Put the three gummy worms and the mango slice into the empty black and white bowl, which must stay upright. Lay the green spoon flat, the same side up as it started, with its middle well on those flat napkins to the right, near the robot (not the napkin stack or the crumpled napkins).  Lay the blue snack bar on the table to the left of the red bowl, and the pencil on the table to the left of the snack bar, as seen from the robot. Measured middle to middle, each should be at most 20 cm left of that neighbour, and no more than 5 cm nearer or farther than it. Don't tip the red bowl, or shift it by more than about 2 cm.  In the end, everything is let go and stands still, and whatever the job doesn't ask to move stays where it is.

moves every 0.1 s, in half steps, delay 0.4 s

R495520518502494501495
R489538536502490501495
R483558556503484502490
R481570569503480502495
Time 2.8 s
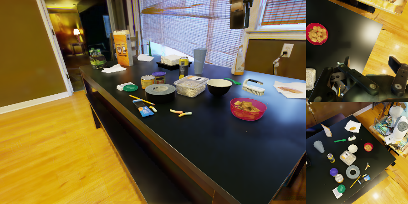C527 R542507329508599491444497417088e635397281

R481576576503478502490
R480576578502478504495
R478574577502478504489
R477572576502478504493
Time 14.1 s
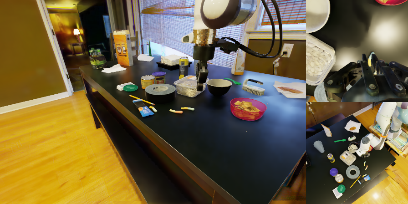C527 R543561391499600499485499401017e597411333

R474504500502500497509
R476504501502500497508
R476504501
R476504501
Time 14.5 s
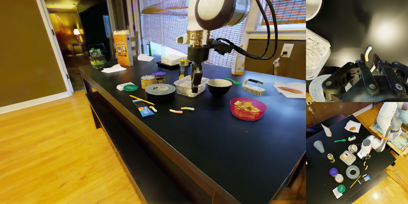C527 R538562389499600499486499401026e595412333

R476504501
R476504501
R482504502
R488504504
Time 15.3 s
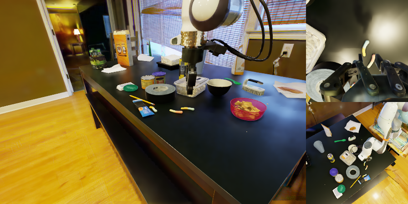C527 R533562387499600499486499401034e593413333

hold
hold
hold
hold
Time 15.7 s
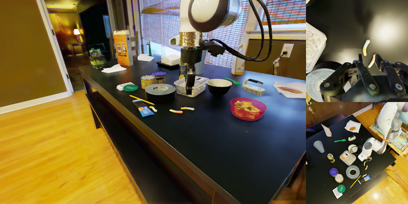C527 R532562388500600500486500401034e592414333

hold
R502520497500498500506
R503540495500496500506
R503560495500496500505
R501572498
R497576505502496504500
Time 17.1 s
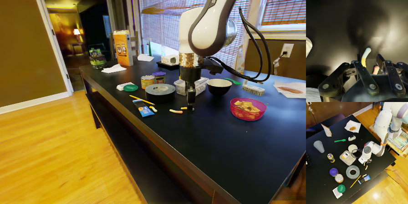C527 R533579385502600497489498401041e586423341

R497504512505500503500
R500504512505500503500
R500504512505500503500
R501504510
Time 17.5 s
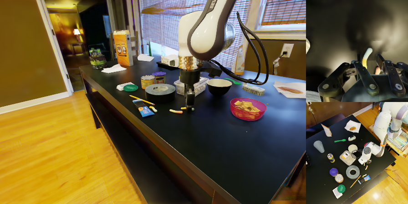C527 R533581386502600498489498401041e585425342

R499502504
R500502500502500501460
R501500498500500500460
R502500497500500500462
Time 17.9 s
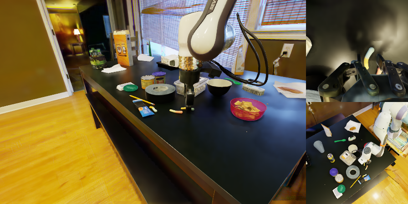C527 R532581387501600499489499401041e584425342

R504500498500500500472
R504474498500500500483
R504448498500500500483
R504414498500500500483
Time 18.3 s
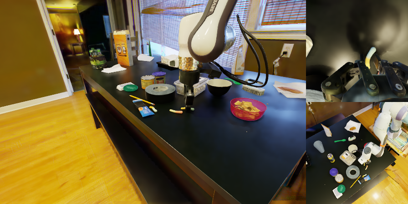C527 R532582387501600500489500401023e584426342

R508386496
R513404487
R515430481
R515462477494500498490
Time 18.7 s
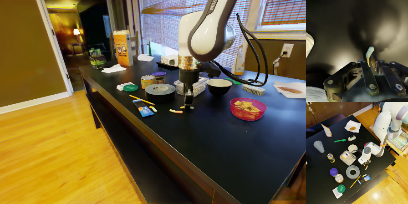C527 R531580388500600501489501401017e584424341

R515482477492500497490
R513490477492502497490
R510490481492502497490
R507486486494502498490
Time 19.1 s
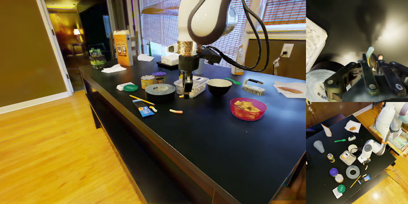C527 R530569390500600503489503401017e588418336

R505486492
R503490495
R502496497
hold
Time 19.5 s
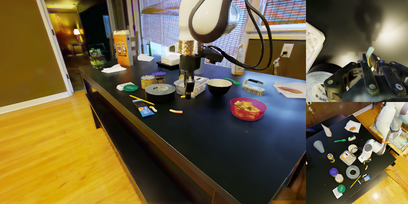C527 R532568388501600501488501401017e589417336

hold
hold
R498502503
R498502503
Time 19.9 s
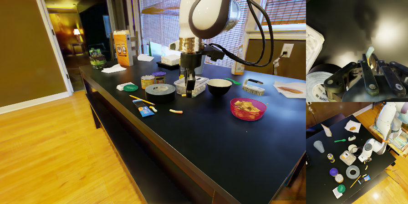C527 R532566387501600500487500401017e590416335

R498502503
R498502503
R498502503
R498502503
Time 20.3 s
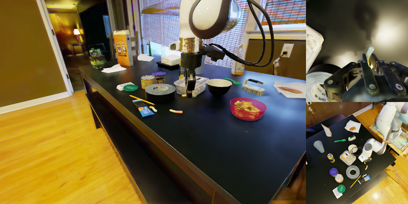C527 R533566387501600500488500401017e591416335

R506490509500502500490
R513476516500506500490
R535468530500508500490
R554462542500510500490
R570466550500510500490
R579472552500508500490
R582480549500508500490
R582486547501506498490
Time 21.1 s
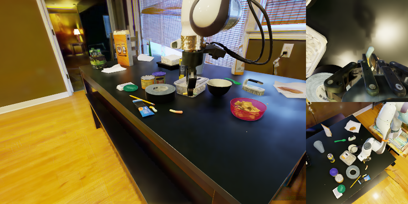C527 R535565390500600500485500401017e592415335

R580488545501506498490
R577490546
R577492546498504499490
R576492548498506499490
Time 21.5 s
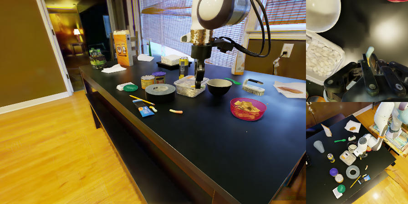C527 R545561399500600500481500402017e598413336

R577492550500506500490
R575492554501506498490
R569498555501506498490
R563506553500506500490
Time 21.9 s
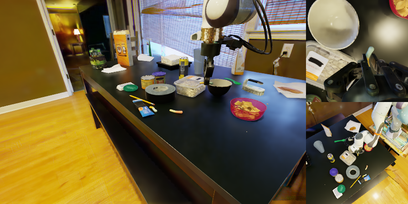C527 R557561407500600500478500402017e602413338

R550524545
R539542540498504499490
R522540529
R508548524
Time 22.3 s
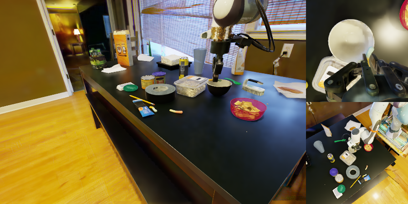C527 R569560414500600501475500403017e606413340

R498550521
R497550519
R497546522
R497538522
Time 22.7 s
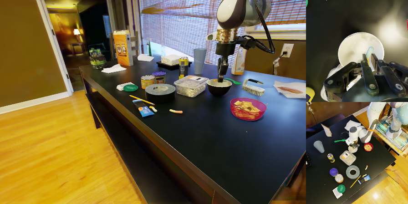C527 R576563418500600499473499404016e607415343

R499532523
R497530522
R498530521
R498530521
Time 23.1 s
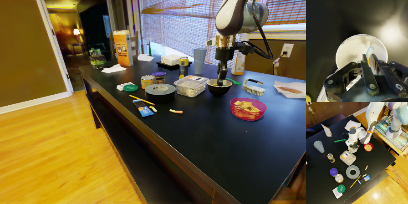C527 R576569417500600498473498404016e606418347

R498528521
R498522521
R498516521
R498512521
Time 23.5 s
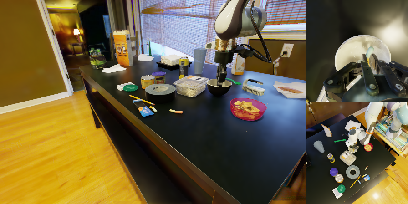C527 R576572418500600498473498404016e605420349

R500510519
R500510514
R499508509
R498506503503500499516
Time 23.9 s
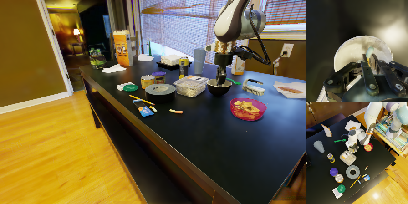C527 R576574418500600498472498404016e605421350

R497502501501500498516
R498500499501500498516
R498498499500500500509
hold
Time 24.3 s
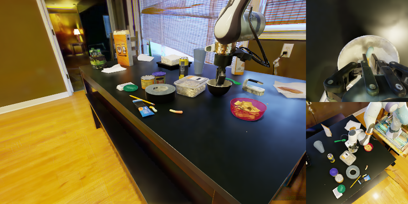C527 R576575420500600500472500404016e605422351

hold
hold
R501468498
R501436498
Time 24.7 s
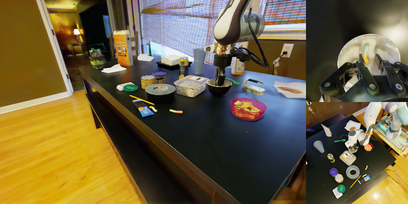C527 R576576420500600500473500404033e604423351

R496418492500504500500
R492408483497506498500
R479420462495508497500
R467438448494510498500
R451460432494510498500
R441476423494510498500
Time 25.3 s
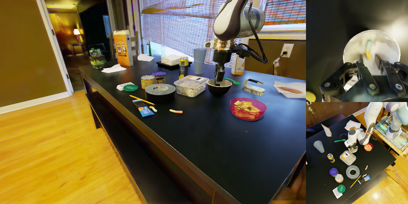C527 R575570423499600502473502404033e605420349

R434486418494512498500
R432490417494512498500
R430488421497512498500
R432488425497512498500
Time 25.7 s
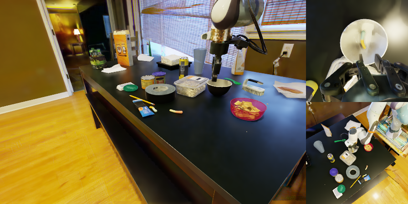C527 R568562420499600502470502405033e604416343

R434486426497510498500
R435488428497508498500
R436488430497508498500
R438490431497508498500
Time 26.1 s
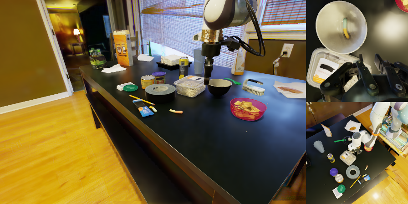C527 R556562411499600501466501406033e600415340

R438490431498508496500
R437492432498508496500
R436494434498508496500
R437496439498508496500
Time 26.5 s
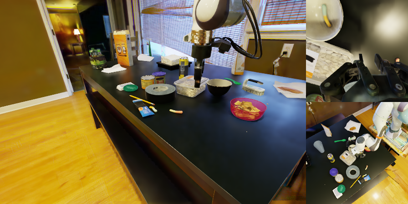C527 R544562402499600501464500407033e595415337

R456498457498508496500
R461502465498508496500
R468506469499508494500
R468508472499508494500
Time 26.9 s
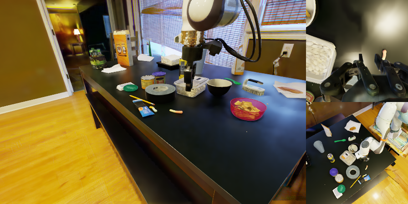C527 R533562393498600501461500408033e591415334

R470508473499506494500
R480506482498504496500
R487508487498506496500
R490510489498506496500
